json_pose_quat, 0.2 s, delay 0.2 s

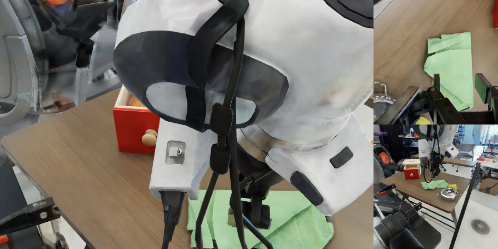R 551 1 122, 10 44 -89, 50 76 42, 51. Camera 308 -349 527, 36 72 -59, 89 -45 0
{"arm": {"position": [0.551, 0.001, 0.122], "rotation": [0.013, -0.262, -0.937, -0.230], "gripper": 0.051}}

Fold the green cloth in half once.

{"arm": {"position": [0.541, -0.003, 0.160], "rotation": [0.021, -0.259, -0.939, -0.227], "gripper": 0.050}}
